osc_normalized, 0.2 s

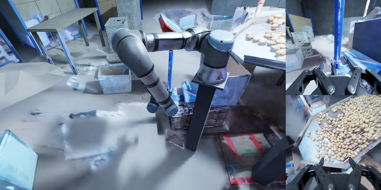R 379 -299 419, 47 1 -88, 4 -100 1, 88. L 91 578 -276, 95 19 -26, 20 -98 1, 87. Camera -751 167 503, 60 45 -66, 54 -84 -8

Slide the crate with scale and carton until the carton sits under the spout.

done
